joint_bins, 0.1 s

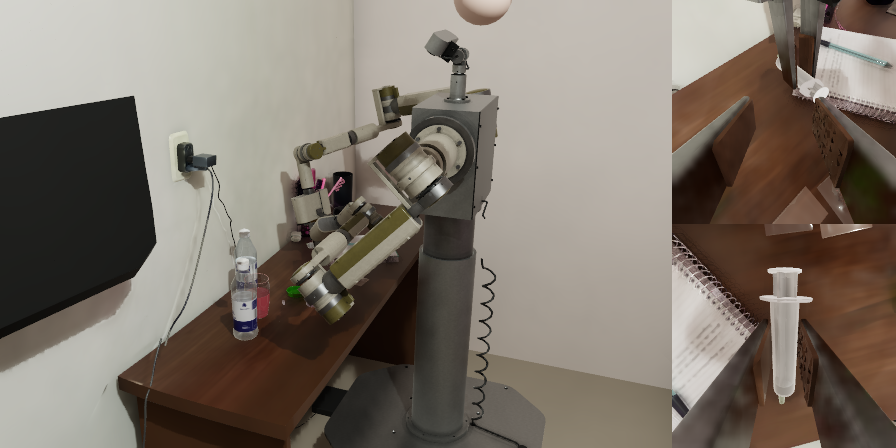R joints -14 72 -79 -87 -86 74, 452 -150 93, -25 10 -96, 25 97 3, 17. L joints 45 78 -107 -3 63 -59, 406 -83 129, 56 -53 -64, -69 -72 -1, 42. Camera -335 1655 878, 35 -87 -34, -93 -37 0

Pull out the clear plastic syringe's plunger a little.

128 121 125 131 131 145 29 136 133 132 140 128 125 128
